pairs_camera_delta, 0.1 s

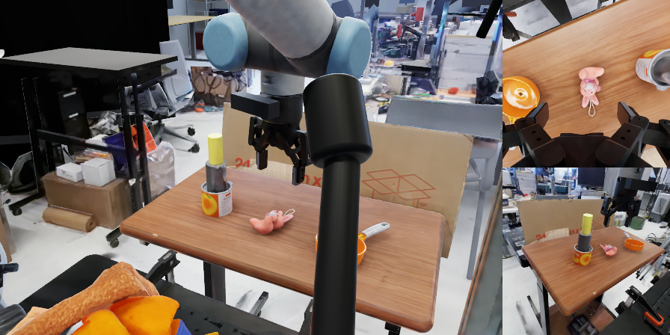R 52 10 750, 0 91 41, -68 -30 67, 84. Camera 446, 0 -91 -42

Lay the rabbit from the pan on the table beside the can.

position x=+7 y=-16 z=-10 rotation rx=+0.6 ry=+0.3 rz=-0.5 grip=+1
